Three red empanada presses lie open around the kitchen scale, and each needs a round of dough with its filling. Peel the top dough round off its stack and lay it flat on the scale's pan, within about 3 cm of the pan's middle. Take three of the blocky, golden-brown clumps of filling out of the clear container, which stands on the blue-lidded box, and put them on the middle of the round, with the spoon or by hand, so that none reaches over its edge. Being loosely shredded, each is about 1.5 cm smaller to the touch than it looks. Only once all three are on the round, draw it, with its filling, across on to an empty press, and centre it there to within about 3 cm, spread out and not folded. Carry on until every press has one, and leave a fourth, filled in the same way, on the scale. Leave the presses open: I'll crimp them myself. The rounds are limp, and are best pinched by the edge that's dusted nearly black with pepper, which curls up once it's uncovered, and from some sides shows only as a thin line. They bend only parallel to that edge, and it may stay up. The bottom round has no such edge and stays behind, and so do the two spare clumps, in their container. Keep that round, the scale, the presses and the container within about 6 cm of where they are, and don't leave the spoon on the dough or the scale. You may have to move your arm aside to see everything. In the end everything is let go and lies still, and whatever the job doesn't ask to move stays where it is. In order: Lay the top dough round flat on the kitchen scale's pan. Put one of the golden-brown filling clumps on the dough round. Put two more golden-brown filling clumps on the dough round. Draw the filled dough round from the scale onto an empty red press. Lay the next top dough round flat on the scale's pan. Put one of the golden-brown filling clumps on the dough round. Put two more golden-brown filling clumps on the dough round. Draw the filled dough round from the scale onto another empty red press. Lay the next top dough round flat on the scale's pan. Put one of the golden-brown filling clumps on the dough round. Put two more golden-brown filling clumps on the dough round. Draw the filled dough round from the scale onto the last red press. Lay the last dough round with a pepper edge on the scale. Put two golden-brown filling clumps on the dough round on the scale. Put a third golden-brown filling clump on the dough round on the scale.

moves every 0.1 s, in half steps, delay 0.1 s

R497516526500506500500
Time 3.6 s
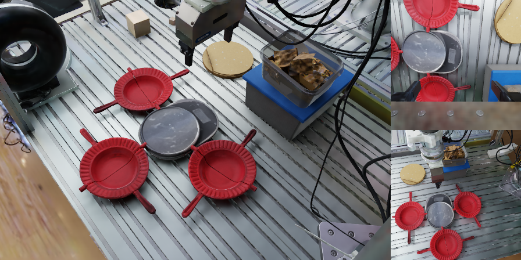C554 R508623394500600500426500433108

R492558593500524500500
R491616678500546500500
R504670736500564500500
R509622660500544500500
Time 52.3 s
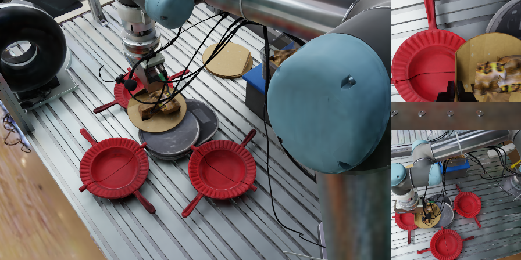C554 R469669407500600500450500587002

R489498526
R489498526
R488498528
R490500526
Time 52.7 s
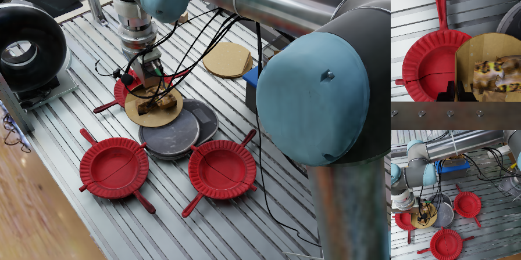C554 R467668411500600500451500587002

R491500524
R489500526500502500498
R489498526
R489500524
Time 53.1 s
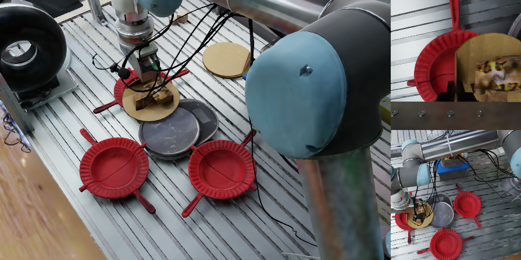C554 R464669415500600500452500587002

R489500526
R489500524
R489502526
R489504526
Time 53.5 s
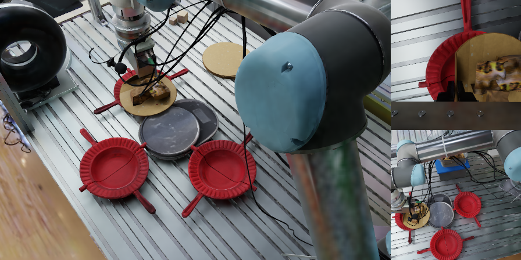C554 R462669420500600500452500588002

R492504523500502500498
R493504519
R493506519
R490510522
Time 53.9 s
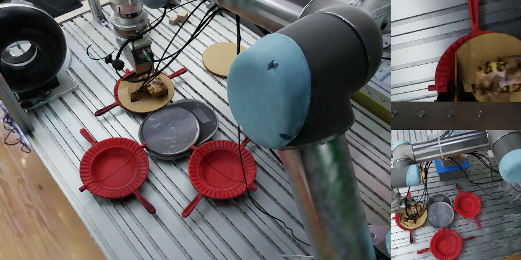C554 R460670423500600500453500588002

R492512523
R494506515500500500528
R498502508500500500528
R502498501500500500519
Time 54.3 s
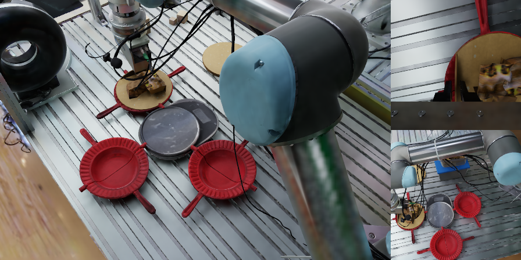C554 R459671426500600500453500588018

hold
hold
hold
hold
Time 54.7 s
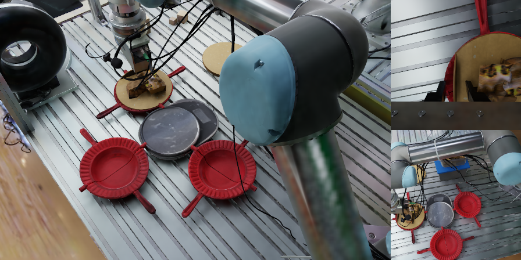C554 R459672426500600499453501588029

R504468501
R506438502
R525416507500510500514
R543416510500520500514
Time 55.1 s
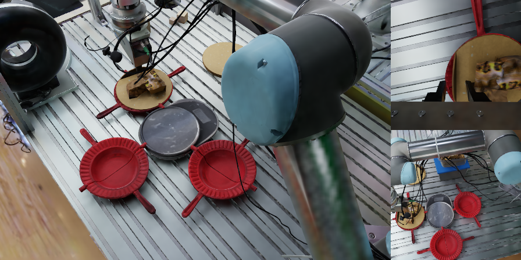C554 R460665427500600499453501588032

R535448508500518500508
R513476504502508501500
hold
hold
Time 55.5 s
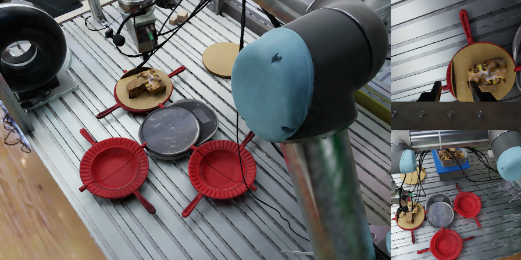C554 R465656428500600500461500592042

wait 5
R502500501500502500500
R509502505500508500500
R520504512500516500500
R530504519500526500500
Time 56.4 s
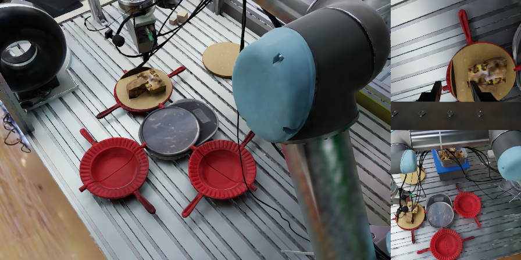C554 R465657428500600500464500593042

R541504524500534500500
R551506527500542500500
R558508531499550502500
R565508533499556502500
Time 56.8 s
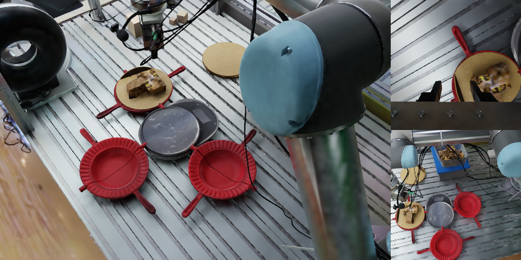C554 R473658432500600500485500599042

R572510533500560500500
R578510533500564500500
R584512532500568500500
R588512533500572500500
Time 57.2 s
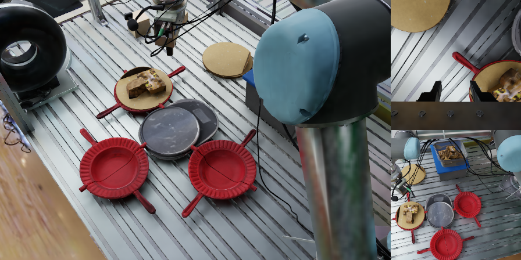C554 R486659438500600500524500597042

R589512530500574500500
R592512526500576500500
R593514522502576501500
R592514520500576500500
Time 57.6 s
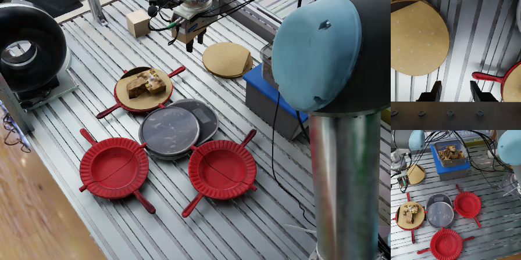C554 R503662443500600500566500575042

R591514517500574500500
R590512513500574500500
R585514509500572500500
R581512506500568500500
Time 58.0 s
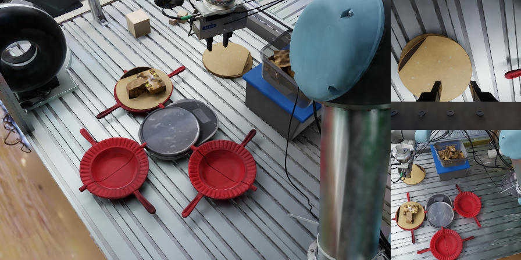C554 R519664446500600500593500536042

R576512505500562500500
R570512503502558501500
R564512502500554500500
R556510501500548500500
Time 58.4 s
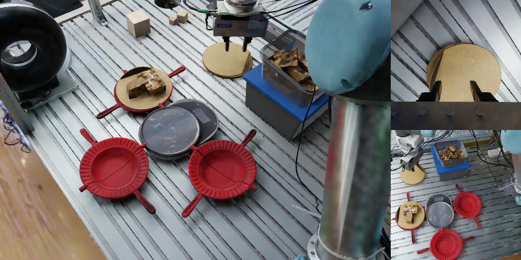C554 R533667446500600500600500497042

R548508499500540500500
R538506498500532500500
R529504500500524500500
R516502501500514500500
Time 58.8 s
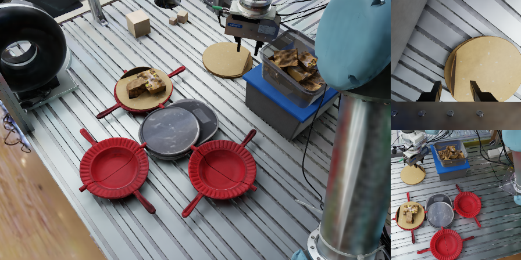C554 R541668446500600500596500472042

R508502500500506500500
hold
hold
hold
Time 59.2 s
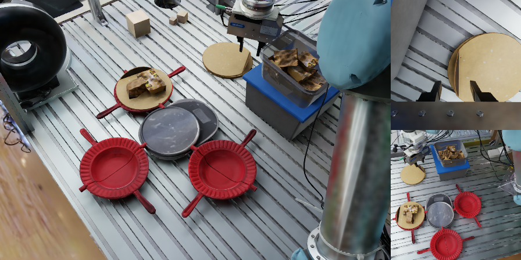C554 R543668446500600500595500468042

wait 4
R500512500
R499524502
R500522500
R500524500
R501528498
R500524500
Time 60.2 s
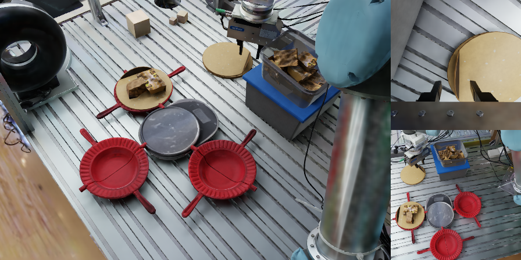C554 R543672446500600500595500468042

R500522500
R500522500
R500522500
R501516498
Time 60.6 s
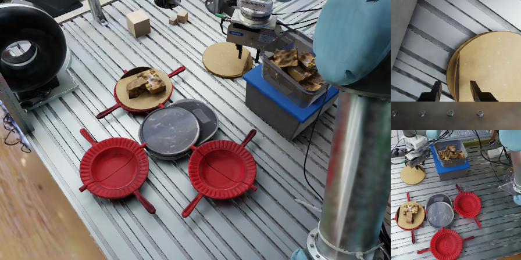C554 R543676446500600500595500468042

R501508498500500500460
R501506498500500500460
R500504500500500500472
R500502500500500500491
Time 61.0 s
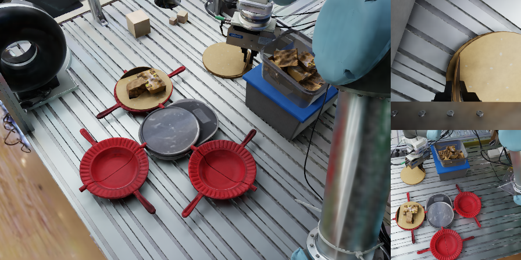C554 R543678446500600500595500468005

hold
hold
hold
R484472506
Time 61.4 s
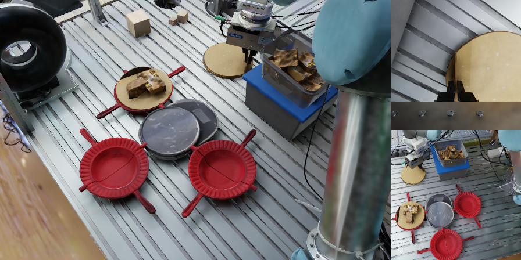C554 R543678446500600500595500468002

R466444511
R447414518
R443408517
R441402519
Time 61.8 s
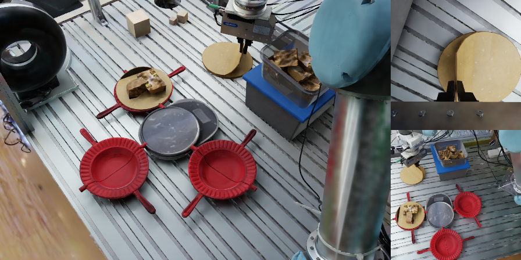C554 R537667448500600500595500468002

R441404519
R447400518
R452398515
R466394503500502500498
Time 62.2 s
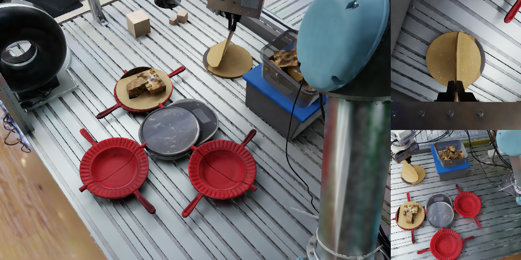C554 R527649452500600500595500468002

R475392493
R469402470500516500498
R454414456502530501498
R463452462500524500498
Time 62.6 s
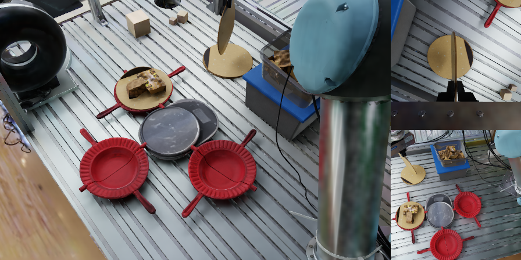C554 R521631450500600500592500462002

R483474485502510501498
R498494499
hold
R499496498
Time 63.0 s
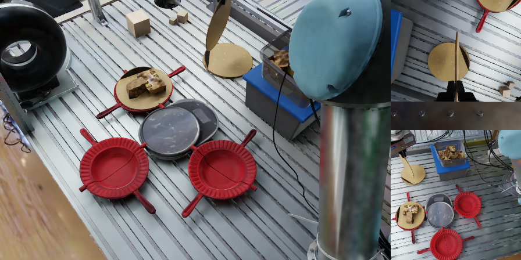C554 R518626446500600500589500455002

R499496498
hold
hold
hold
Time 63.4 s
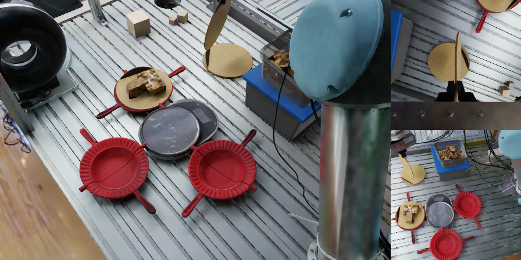C554 R518626446500600500589500455002

hold
hold
hold
hold
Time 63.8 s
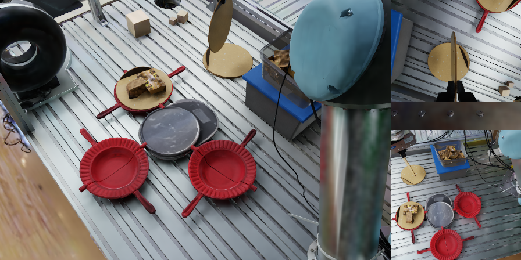C554 R518626446500600500589500455002

hold
hold
hold
hold
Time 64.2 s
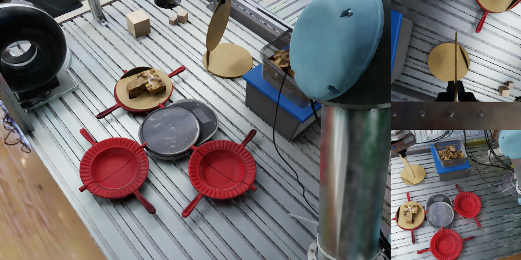C554 R518626446500600500589500455002

hold
hold
hold
hold
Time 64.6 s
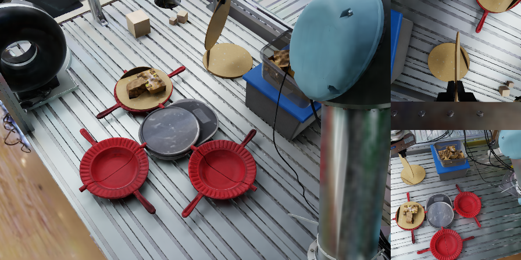C554 R518626446500600500589500455002

hold
hold
hold
hold
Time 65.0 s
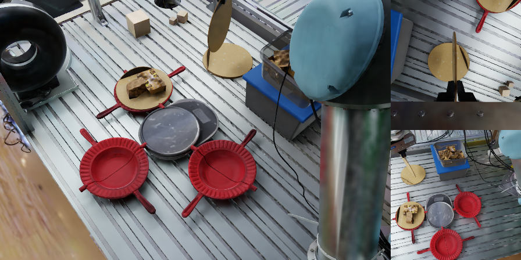C554 R518626446500600500589500455002

hold
hold
hold
hold
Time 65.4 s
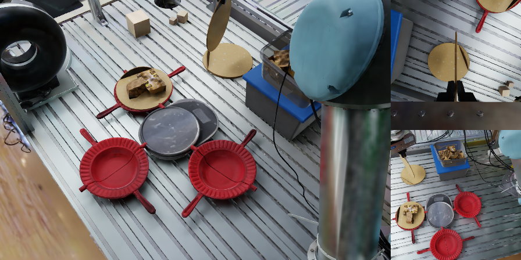C554 R518626446500600500589500455002

hold
hold
hold
hold
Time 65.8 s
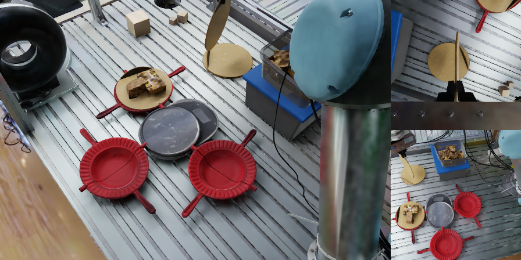C554 R518626446500600500589500455002

hold
hold
hold
hold
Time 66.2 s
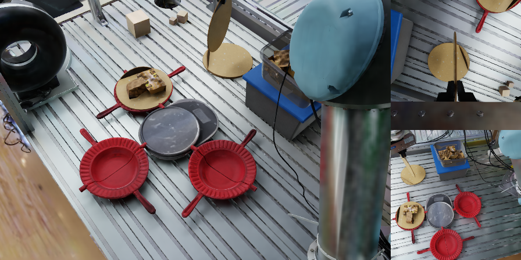C554 R518626446500600500589500455002

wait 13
R486500492
R450500465500506500498
R402500427500512500498
R361500388500518500498
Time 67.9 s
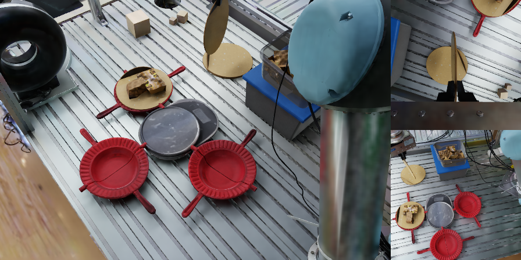C554 R512626442500600500588500453002

R343500358500522500498
R340500338500524500498
R354500332500524500498
R376500342500520500498
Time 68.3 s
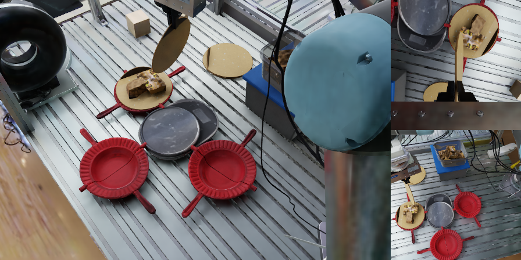C554 R484626416500600500581500441002

R406502369500516500498
R443502415500510500498
R477500462
R496500493
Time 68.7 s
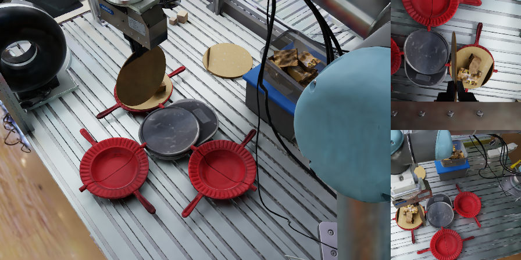C554 R468626394500600500575500434002

hold
hold
hold
hold
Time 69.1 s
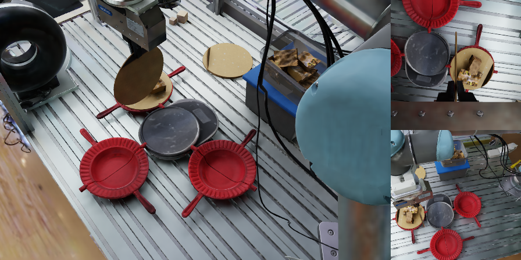C554 R468626394500600500575500434002

hold
hold
hold
hold
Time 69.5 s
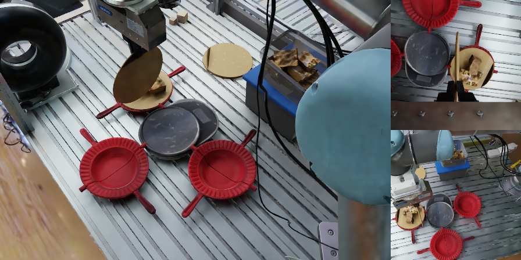C554 R468626394500600500575500434002

hold
hold
hold
hold
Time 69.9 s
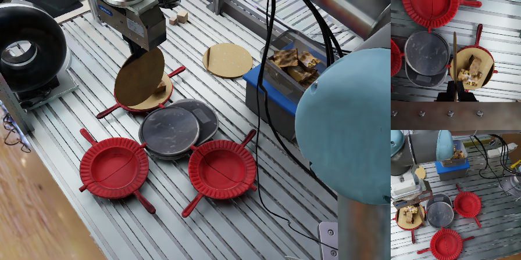C554 R468626394500600500575500434002

hold
R502510499
R505522495
R506528493
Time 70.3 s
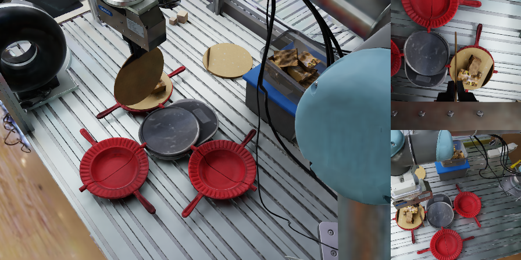C554 R468627394500600500575500434002

R509524492
R512524489
R514522487
R515518485
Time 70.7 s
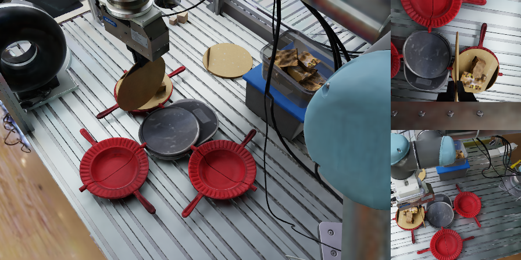C554 R470633392500600500575500434002

R516516486
R517514484
R519512483
R522510481
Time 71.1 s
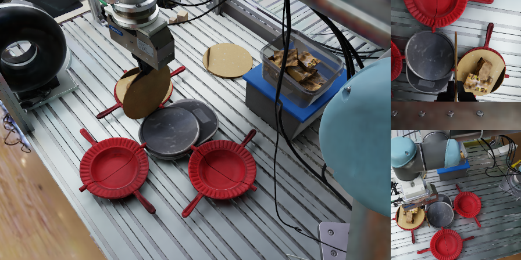C554 R472636390500600500575500434002

R522510481
R520510481
R520510481
R520510481
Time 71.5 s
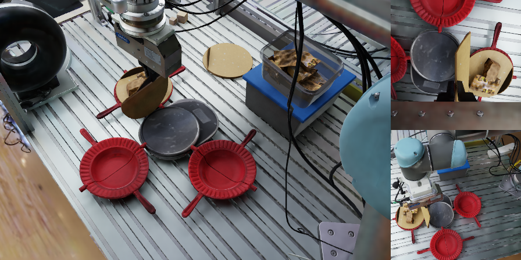C554 R476638387500600500575500434002

R519512483
R520514481
R519512483
R519514483
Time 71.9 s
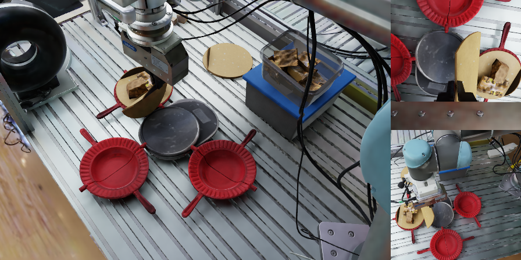C554 R480641384500600500575500434002

R519516483
R517516484
R517516484
R517518484
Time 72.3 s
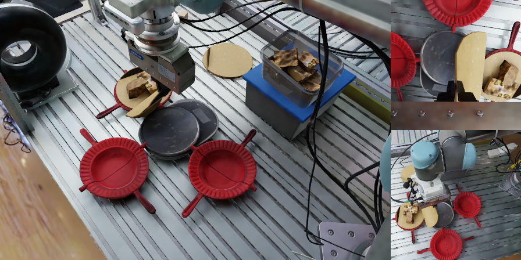C554 R483644381500600500575500434002

R517518484
R515518485
R516520486
R516520486
